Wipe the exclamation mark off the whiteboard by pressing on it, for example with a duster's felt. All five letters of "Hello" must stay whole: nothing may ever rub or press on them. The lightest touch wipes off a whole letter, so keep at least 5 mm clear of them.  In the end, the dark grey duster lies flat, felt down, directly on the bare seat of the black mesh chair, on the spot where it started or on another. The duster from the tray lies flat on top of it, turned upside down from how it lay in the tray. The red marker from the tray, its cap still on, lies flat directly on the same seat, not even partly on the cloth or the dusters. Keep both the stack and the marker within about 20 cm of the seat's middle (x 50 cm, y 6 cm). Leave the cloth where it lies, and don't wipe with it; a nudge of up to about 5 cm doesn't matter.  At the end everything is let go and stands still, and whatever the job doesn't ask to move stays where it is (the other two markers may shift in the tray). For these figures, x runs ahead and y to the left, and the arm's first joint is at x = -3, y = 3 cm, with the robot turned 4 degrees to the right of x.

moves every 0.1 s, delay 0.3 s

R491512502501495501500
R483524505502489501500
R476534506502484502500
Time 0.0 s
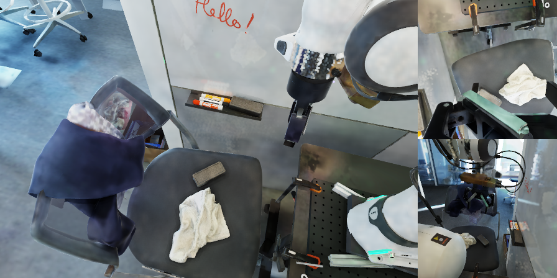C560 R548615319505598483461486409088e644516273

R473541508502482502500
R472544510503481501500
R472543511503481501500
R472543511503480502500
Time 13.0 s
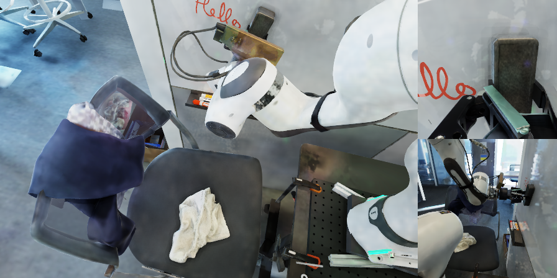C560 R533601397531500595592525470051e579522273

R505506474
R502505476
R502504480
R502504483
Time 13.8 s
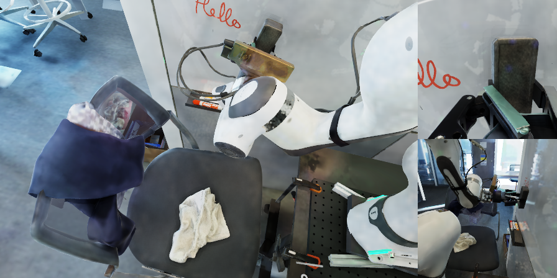C560 R537603386530500595593524471051e586519275

R503503489498502502490
R504503491498503501490
R504504494498503501490
R505503496498503501490
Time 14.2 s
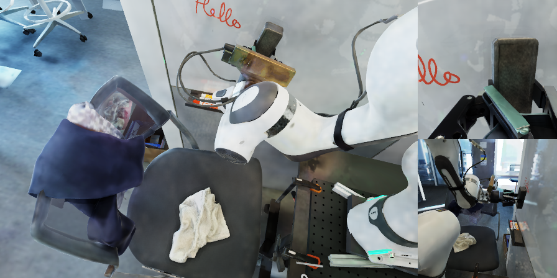C560 R537603383530500596593524471051e588518275

R504503497498503501490
R504503497498503501490
R504503497498503501490
R503502497
R501500498
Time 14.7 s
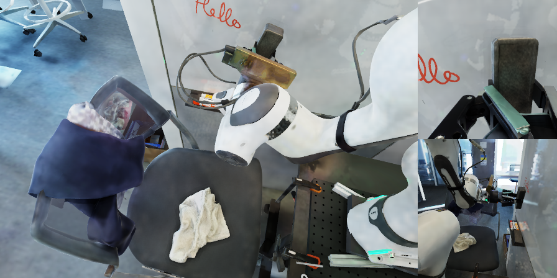C560 R537604382530501595593524471051e589518276

hold
hold
R498499500
R498499501
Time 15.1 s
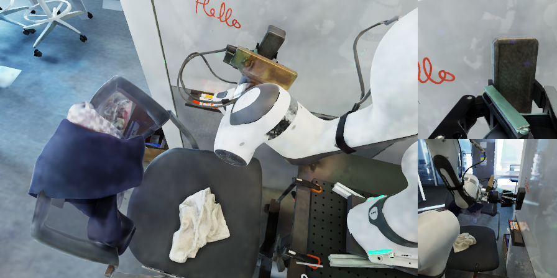C560 R538604382532502595592525469051e589517276

R498499501
R498498501
R499499502
hold
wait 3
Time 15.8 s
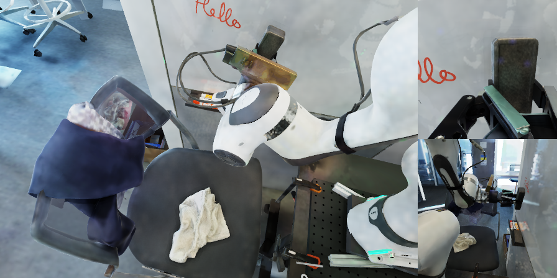C560 R538604381532502595592525469051e590517277

hold
hold
hold
hold
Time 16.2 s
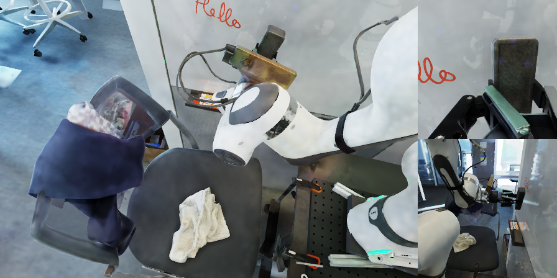C560 R538604381532502595592525468051e589517277

hold
R496514494496503505490
R493528489492507511490
R492526490493506510490
R489529489493507512490
R489535488491508515490
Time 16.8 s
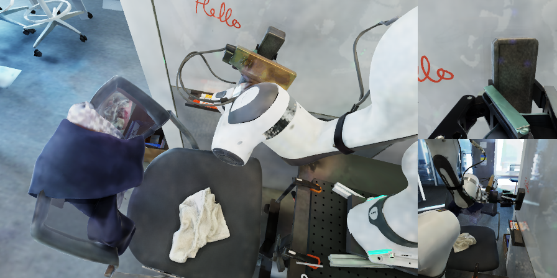C560 R538606380534506594590526465051e589518276

R492529491493507513490
R491531491493508514490
R491536489492510516490
R493530491493508514490
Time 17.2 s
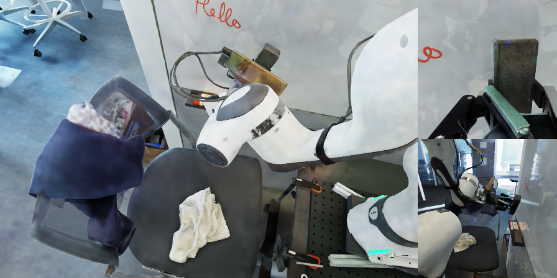C560 R535616376540520589584530455051e584520273

R491532490493509515490
R491536488492510516490
R493529491494508514490
R492532490493509514490
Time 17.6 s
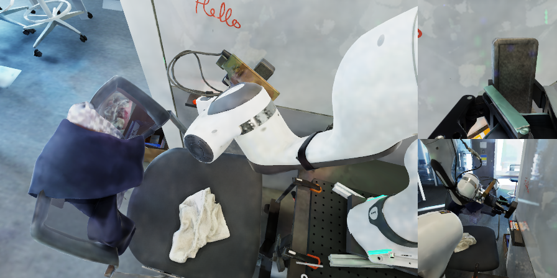C560 R533626372544535583576535445051e580522272

R492536488491511516490
R494530490493509513490
R493532490493510514490
R492537488492511516490
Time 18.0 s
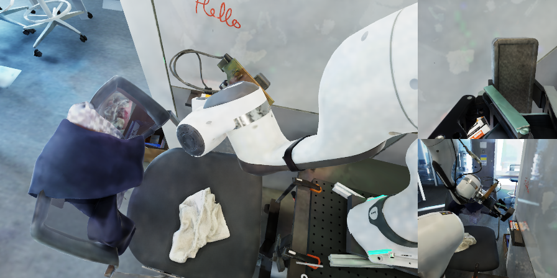C560 R530635368545549574566538435051e577523273

R494530490494509513490
R493533489493510514490
R492537487491511515490
R494531489493509513490
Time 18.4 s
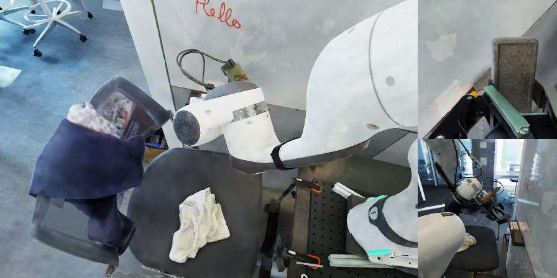C560 R527645364544563564554538425051e575525274

R495533489492510513490
R494537486491511514490
R496532488492510512490
R497535487491510512490
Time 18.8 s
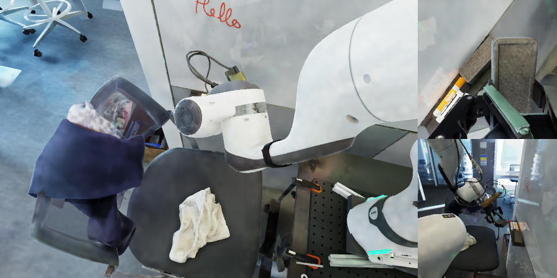C560 R524655360540574554542537417051e573526276

R497539485490510514490
R500533487491508511490
R501536485490508512490
R499539483488509513490
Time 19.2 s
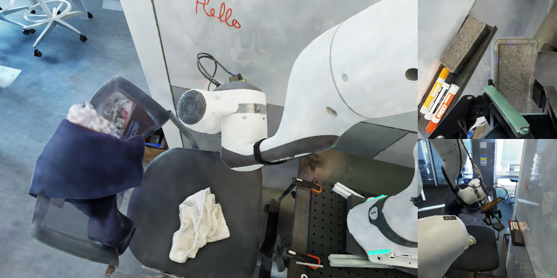C560 R521664356534584542529533410051e570528279

R501532485490507511490
R501535485490508512490
R500539483489509513490
R502532485491507510490
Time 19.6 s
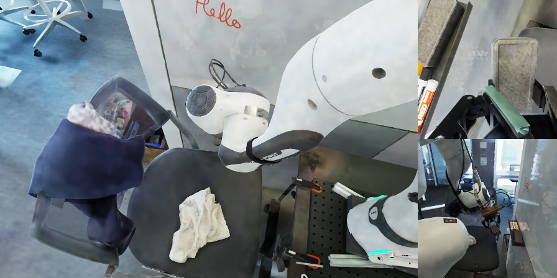C560 R518674352525592530516527405051e568530283

R502535485490508511490
R500538483489509513490
R502531485491507510490
R503534486491506510490
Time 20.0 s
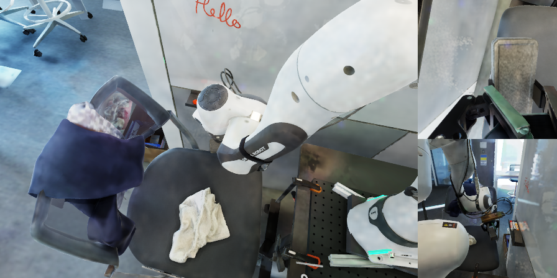C560 R515684348515597518505518402051e565533289

R502538485491506510490
R503530487494505507490
R505534489496503504490
R504534491498502502490
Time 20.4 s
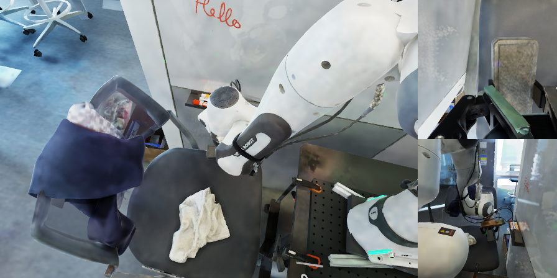C560 R512693344504600507495507400051e563536297

R501534490
R500533492499500501490
R501530494
R502526496499500500490
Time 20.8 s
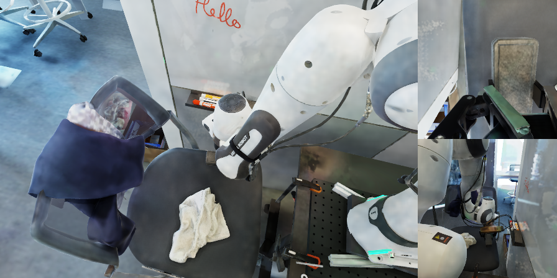C560 R511702341498600502490502400051e561541304

R503520498
R504516498
R505514499
R506514498
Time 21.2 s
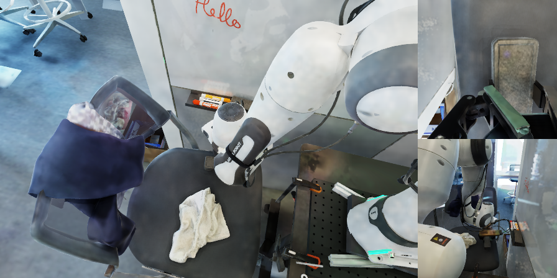C560 R510709340497600501490501401051e558547307

R506515498
R506516498
R507514498
R507511498
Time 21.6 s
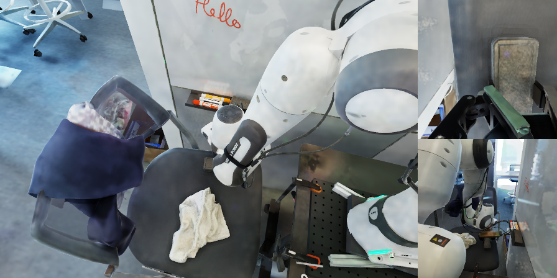C560 R510712340497600501489500401051e557549308

R507508498
R507506498
R507505498
R506504498
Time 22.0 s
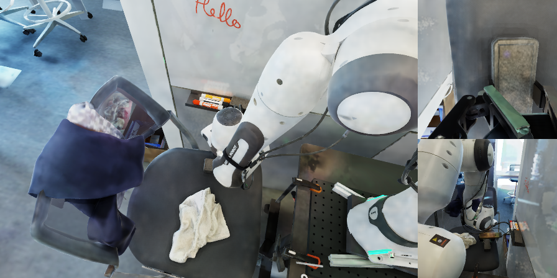C560 R509714340497600501489500401051e556551309

R506504498
R506504498
R506503498
R506503498500500500519
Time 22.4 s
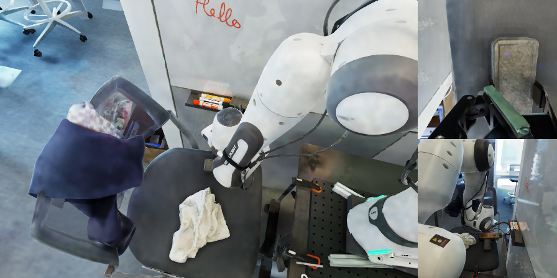C560 R510714340497600501490500401051e556551309

R506503498500500500519
R506503498500500500519
R505502499500500499514
R502499499500500500505
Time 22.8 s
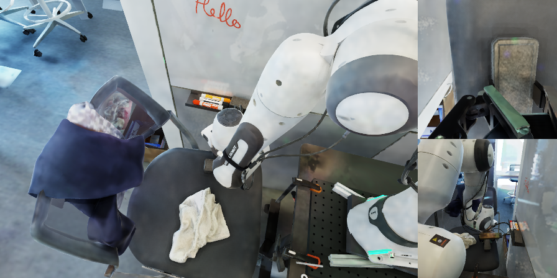C560 R510715340496600501490500401053e556552309

R499496500
R498495500
R499495500
R499496499
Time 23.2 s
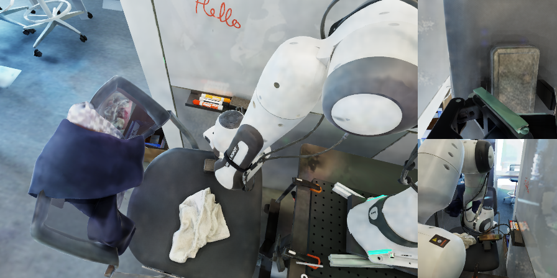C560 R512717339497600501490500401070e555553310

R499496499
R500496499
R501497499
R501476500
R501456501
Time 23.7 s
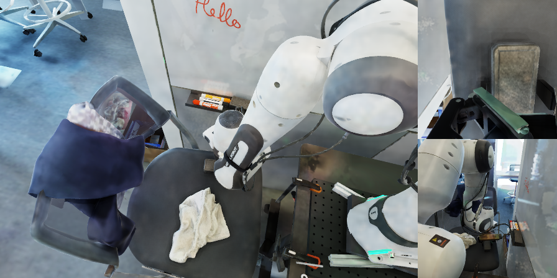C560 R511716339497600501490501401070e555552309

R497441512503503498490
R494433521505505496490
R490433530508508495480
R487438533510510494489
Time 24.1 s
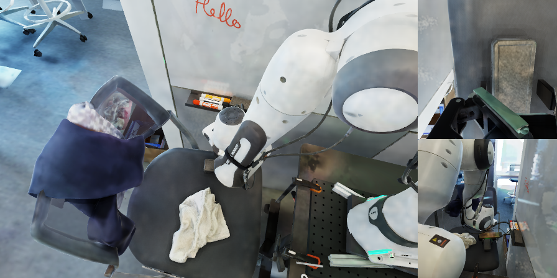C560 R510710340495600502490501401069e557548308

R485443538511511494478
R483446542512512494488
R480448547512512494477
R478449550513512494485
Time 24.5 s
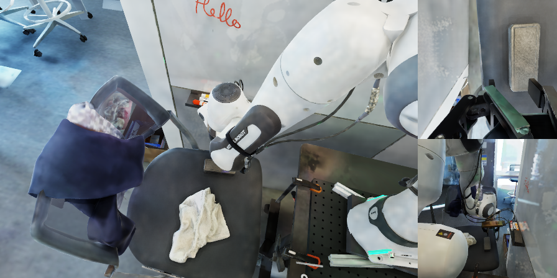C560 R507690349498600509484508402049e563537298

R478458550511510494483
R479466549510508495490
R481475546508506495500
R481484549507504496500
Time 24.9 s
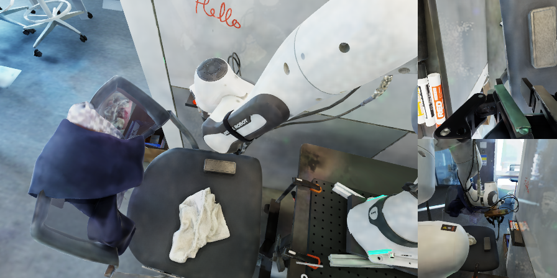C560 R502675361503598518474518405027e565533293

R480491552506503496500
R480496553506502496500
R483500543505501496500
R483502537504500496500
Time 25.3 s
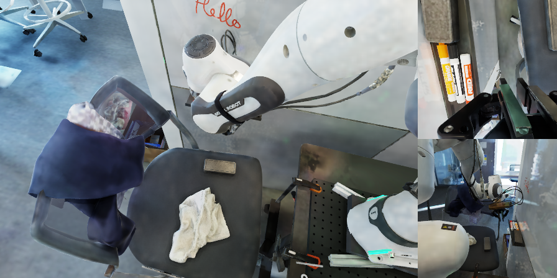C560 R498666372505597522469522407020e565534293

R483503531503499496500
R483502528502499496500
R484502526502499497500
R485503524501499497500
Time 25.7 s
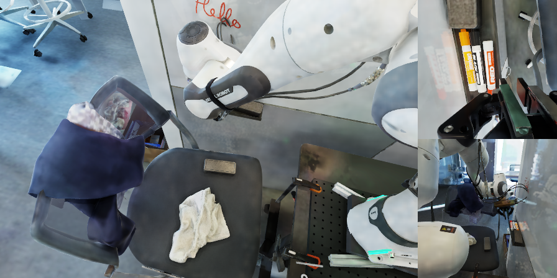C560 R495664383507597524467525409020e562538297

R486503520
R487504518
R487504516
R487504515
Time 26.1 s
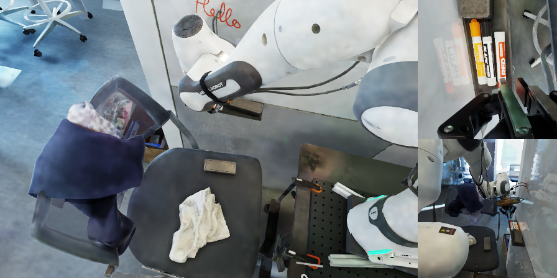C560 R493663389508597525468526409020e560541299

R487504514
R488504511
R489505509
R490505506
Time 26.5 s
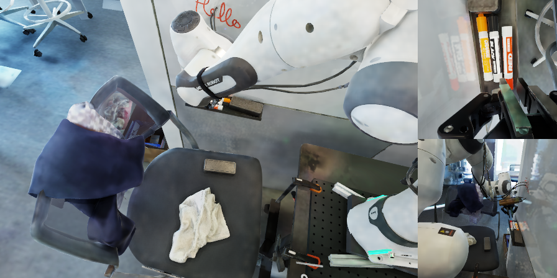C560 R492663392508596525468526409020e559542301

R491505505
R491505505
R492505505
R492504505
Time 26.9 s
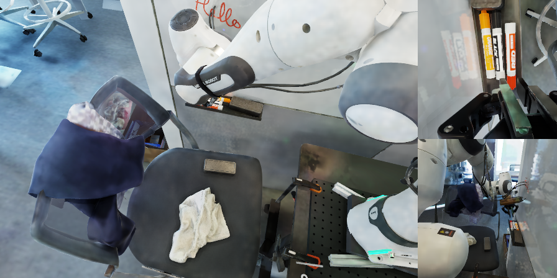C560 R491663394508596525468526409020e559543302

R494503504
R496501503
R498500501
hold
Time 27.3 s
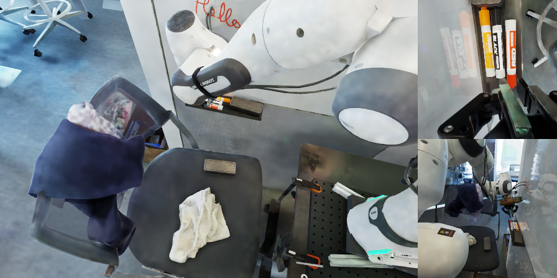C560 R490664394509596525469527409020e557545302

R501498499
R502498499
R502499499
R502499498
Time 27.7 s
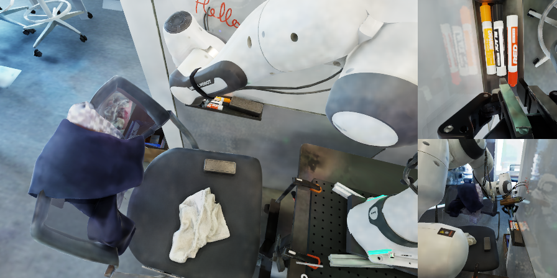C560 R489664395510596526469528409020e556546303

R501499498
R501499498
R501499498
R501499498
R501499498
R501499498
R501499498
R501499498
R501499498
R502499498
R502500498
R502500499
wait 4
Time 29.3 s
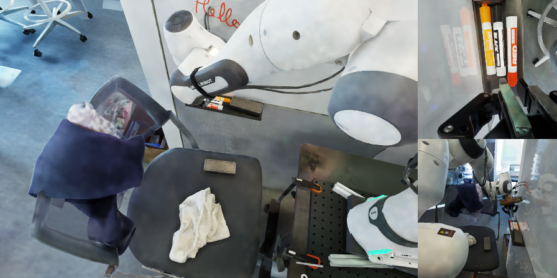C560 R489664395509596525469527409020e557546303

hold
R494512503
R490523505
R489524506
R487530511
R484530515
R483529516503500502500
R485527516503500502500
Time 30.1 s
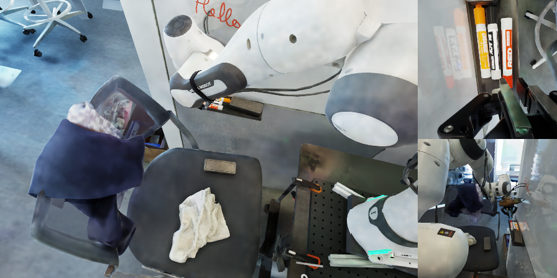C560 R489667393510597524470526408020e556547303

R487524514
R489520513
R489516513
R490513513
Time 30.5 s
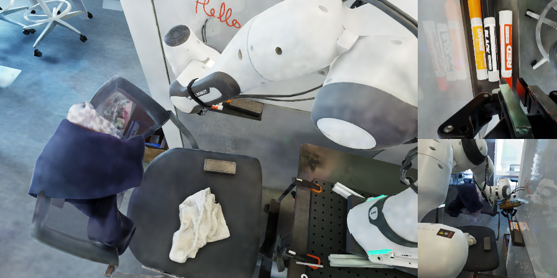C560 R488674394510596524470526408020e554552305

R490512513
R491512513
R491512513
R492513513
